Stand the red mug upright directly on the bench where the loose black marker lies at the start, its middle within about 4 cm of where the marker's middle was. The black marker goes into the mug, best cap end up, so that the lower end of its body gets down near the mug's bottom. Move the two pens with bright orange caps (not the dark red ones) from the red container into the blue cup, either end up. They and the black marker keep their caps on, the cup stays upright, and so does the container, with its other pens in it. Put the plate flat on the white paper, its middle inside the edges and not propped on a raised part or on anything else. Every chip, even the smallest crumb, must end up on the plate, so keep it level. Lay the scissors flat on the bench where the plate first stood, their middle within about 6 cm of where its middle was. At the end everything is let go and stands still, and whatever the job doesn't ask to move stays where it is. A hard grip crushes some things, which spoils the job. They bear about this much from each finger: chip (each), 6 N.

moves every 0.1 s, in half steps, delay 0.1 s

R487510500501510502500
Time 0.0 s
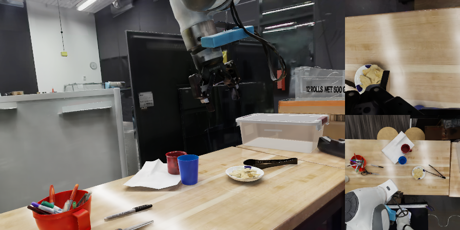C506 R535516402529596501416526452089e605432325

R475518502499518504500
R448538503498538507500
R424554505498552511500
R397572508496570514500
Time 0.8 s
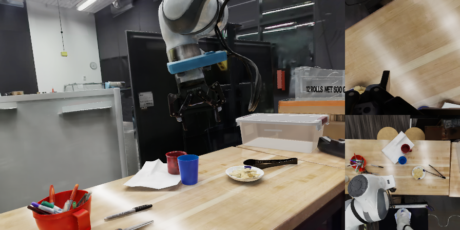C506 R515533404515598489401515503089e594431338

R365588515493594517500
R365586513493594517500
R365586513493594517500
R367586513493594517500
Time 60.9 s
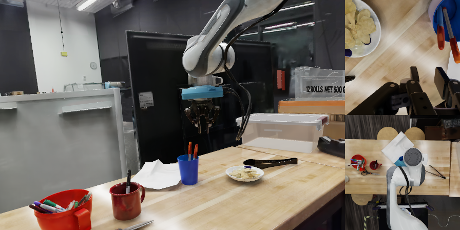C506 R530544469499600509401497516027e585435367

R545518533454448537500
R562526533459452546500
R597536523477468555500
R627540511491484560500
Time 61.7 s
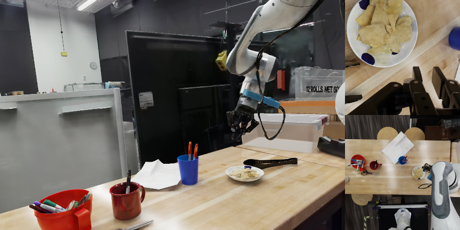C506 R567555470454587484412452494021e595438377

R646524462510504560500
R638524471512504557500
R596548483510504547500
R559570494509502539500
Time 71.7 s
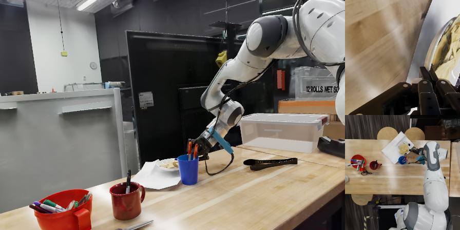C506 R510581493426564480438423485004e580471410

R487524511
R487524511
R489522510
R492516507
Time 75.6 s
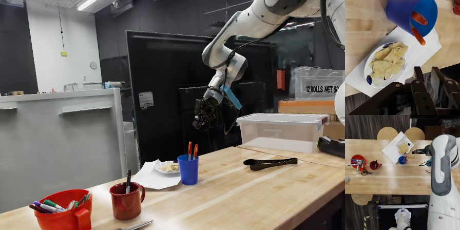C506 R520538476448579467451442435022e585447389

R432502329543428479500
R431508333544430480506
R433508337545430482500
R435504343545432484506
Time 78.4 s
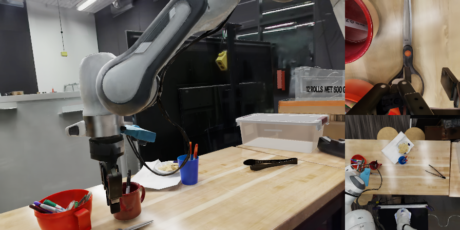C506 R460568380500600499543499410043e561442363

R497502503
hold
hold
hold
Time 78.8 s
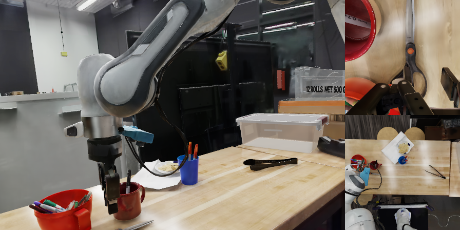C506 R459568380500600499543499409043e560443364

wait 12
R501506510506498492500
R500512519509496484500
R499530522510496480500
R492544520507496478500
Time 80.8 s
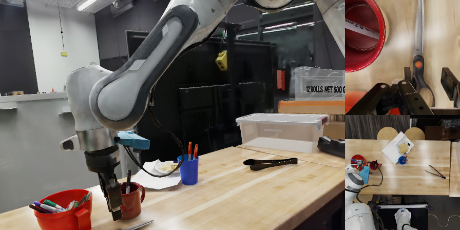C506 R461577384510599506546501411043e554447366

R487570500
R485558501
R485538499
R485524501
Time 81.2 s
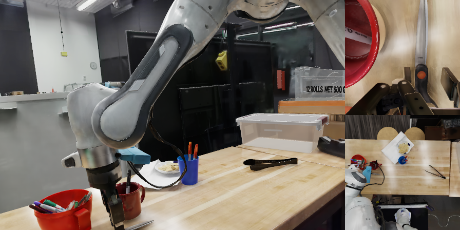C506 R461585384511599506545500411043e550451369

R485516501
R487512500
R487512500
R489512500
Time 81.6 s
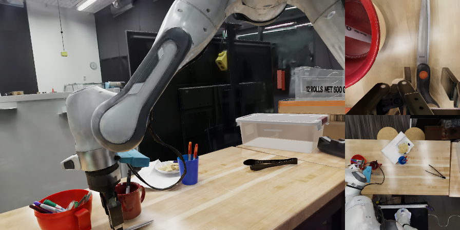C506 R460585384511599506545501411043e549452369

R494510500497500499460
R496506501500500500460
R500502500500500500461
R503498501500500500470
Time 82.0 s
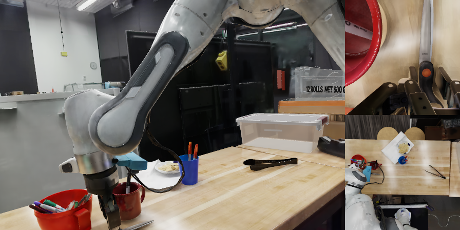C506 R459587384511599505545500411021e548453370

R502496499500500500480
R502496499500500500482
R502496499500500500482
R502496499500500500482
R502496499
R502496499
R502496499
R502496499
R502496499
R502496499
R502496499
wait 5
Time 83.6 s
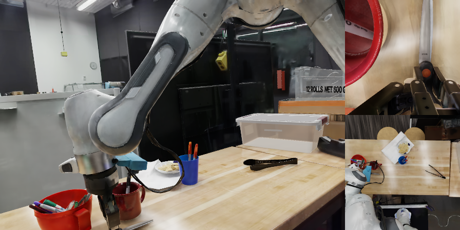C506 R459587384511599506545500411018e548453370

hold
hold
hold
R504500499
R504500499
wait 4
R511498488
R521496474
R532494459
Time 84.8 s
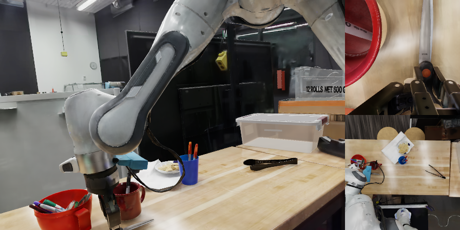C506 R460586384511599506545500411018e549452369

R539492448
R552486450
R561480457
R583464496
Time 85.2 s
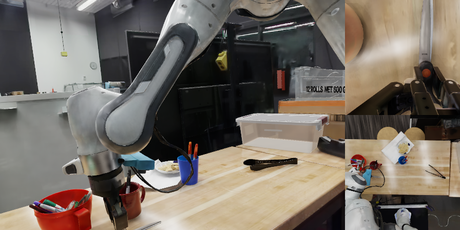C506 R467585377513599506546499411018e553448366

R600450533
R619438569
R631432590
R637438601500504506490
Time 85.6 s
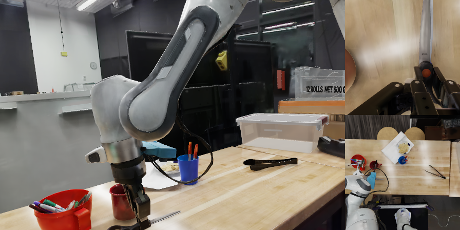C506 R482578384514599505544498410018e564440362

R638448604500508506490
R636464609500516506490
R629476616502520506490
R624484620502522506490
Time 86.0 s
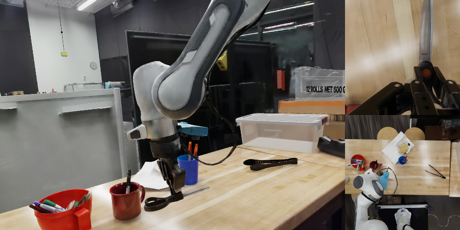C506 R504572401514599504536498407018e577434357

R619490622503524508490
R615492623501524508490
R613494624501524508490
R612494626500524506490
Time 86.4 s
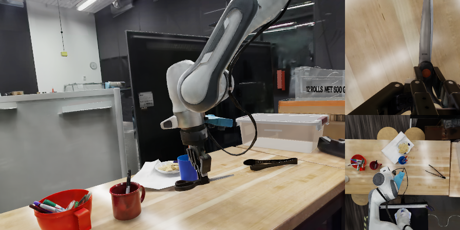C506 R524570420514599502522499402018e584433356

R612494628502524506490
R611494629502524506490
R608494634502524506490
R599496631501522504490
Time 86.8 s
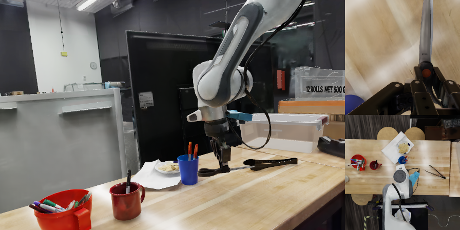C506 R544569437513599500507499400018e587433359

R589502628501522504490
R571518613501518502490
R560530598498514501490
R540554577498506501490
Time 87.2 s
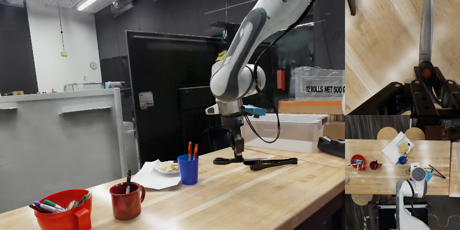C506 R558568451512599500495501400018e589434364

R524572564
R511578549
R504576541
R500566536
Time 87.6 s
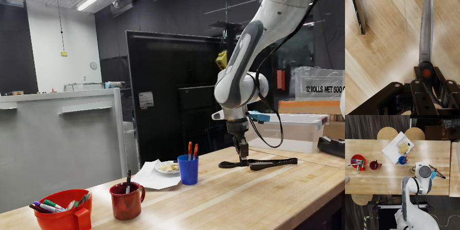C506 R562576455512599498493499400018e588436371

R499556534
R499548532
R500546532
R500536530
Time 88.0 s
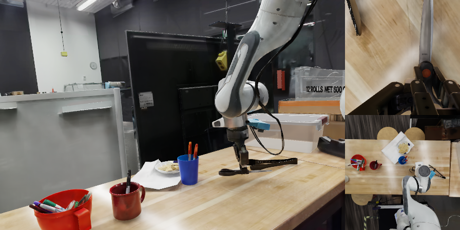C506 R562582456511599497493498400018e586439376

R502526529
R502518529
R502514529
R502514529
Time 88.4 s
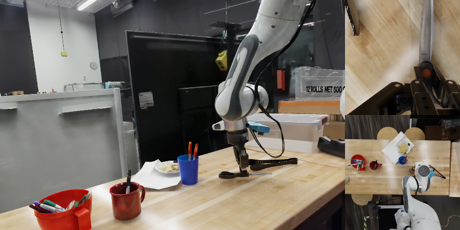C506 R562584456511599497493498400018e585440378

R501514527
R502514523504498499527
R501512516502498499527
R499508509500500500527
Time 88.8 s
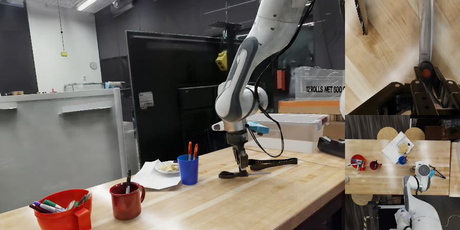C506 R562585459512599499495500400027e585440379

R499504503500500500519
R497500499500500500510
R499498496
R499498496
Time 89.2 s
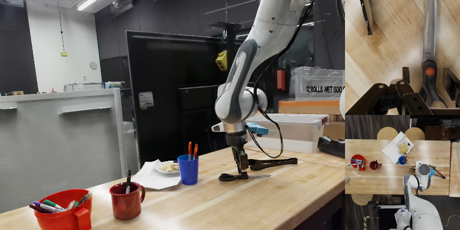C506 R562586460512599499495500400046e585441380

R499498496
R499496496
R499498496
R499498496
R499498496
R499498496
R499498496
R499498496
R499498496
R499498496
R501498496
R501498496
R501498496
R501496497
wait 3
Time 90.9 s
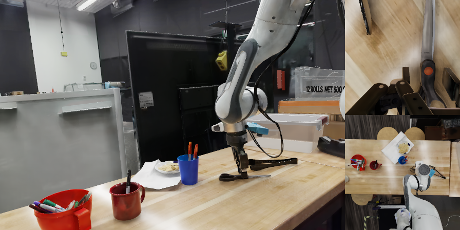C506 R562585459512599499495500400046e585441380

R500480500
R500460500
R497422492
R496390482
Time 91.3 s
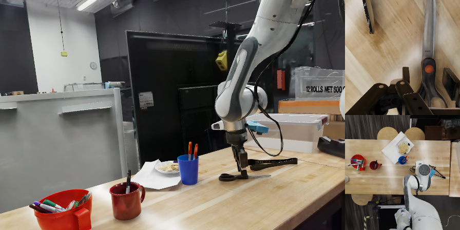C506 R562582460512599501495501400046e586439376

R484360459497500499518
R472344438496500501518
R463350420496502501528
R461362412497502503519
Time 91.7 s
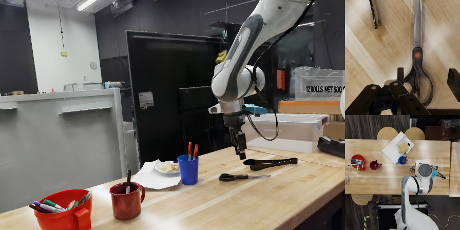C506 R559562456513599501495502400066e590434363

R465388419497502503519
R471410428495502504510
R479436446495502504512
R484456459495502504500
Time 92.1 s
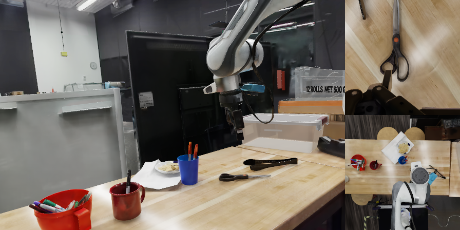C506 R555546446513599502495502400086e594431348

R487476475494502502500
R490490482494500502500
R490498489494500502500
R488500491495500504500
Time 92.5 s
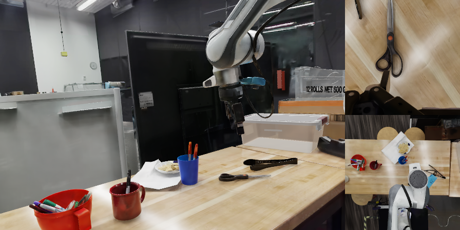C506 R554543444514599502495503400089e595430344

R489500493495502504500
R489498493495502504500
R490498495495500504500
R493498498
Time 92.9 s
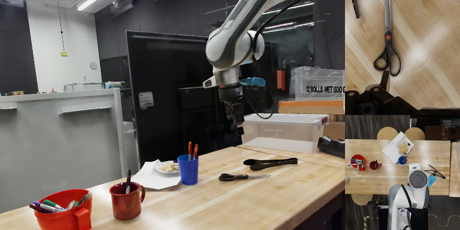C506 R554543442513599500494501400089e595430344

R496496501
R497496503
R499496504
R499498504
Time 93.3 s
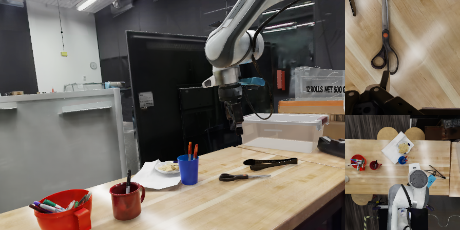C506 R553543442512599499494500400089e595430344

hold
hold
R501502502
R501504502
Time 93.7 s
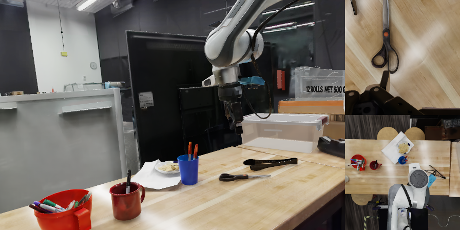C506 R553543442512599500495500400089e595430344

R501504502
R501502502
R501502502
hold
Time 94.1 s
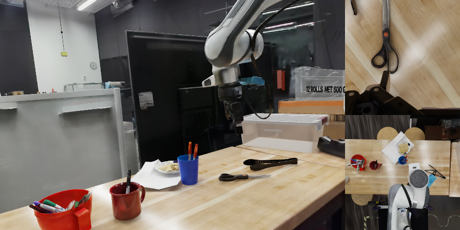C506 R553543442512599499495500400089e595430344

hold
hold
hold
hold
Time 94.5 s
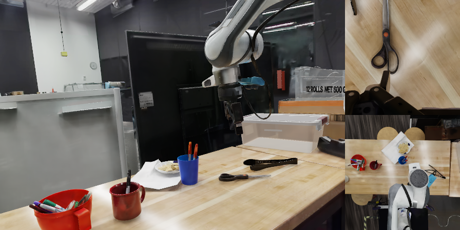C506 R553543442512599499495500400089e595430345

hold
hold
hold
hold
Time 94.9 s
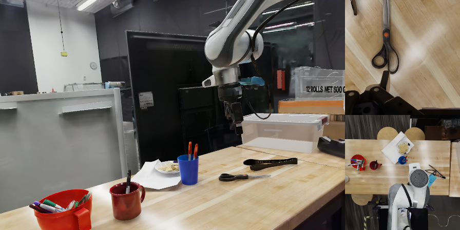C506 R553543443512599499495500400089e595430345

done
